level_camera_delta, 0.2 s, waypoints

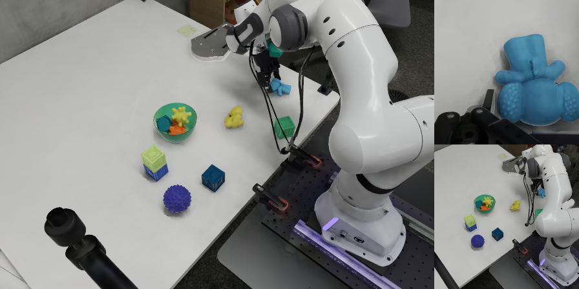R 230 937 1010, 42 86 -29, -46 -8 -89, 87. Camera 955, 0 79 61, 100 0 0

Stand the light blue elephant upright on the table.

R503499500501499499501
